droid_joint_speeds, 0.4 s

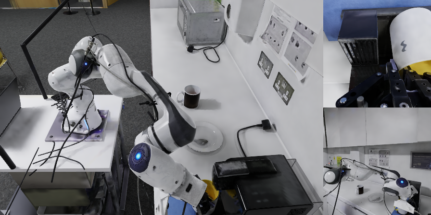R joints -41 45 -20 -70 57 122 -84, 567 -606 109, 61 4 -79, -5 100 2, 9. Camera 409 -950 819, 1 75 -66, 100 -1 0

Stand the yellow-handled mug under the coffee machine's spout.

[0.00, -0.01, 0.00, -0.01, 0.00, 0.01, 0.00, 1.00]
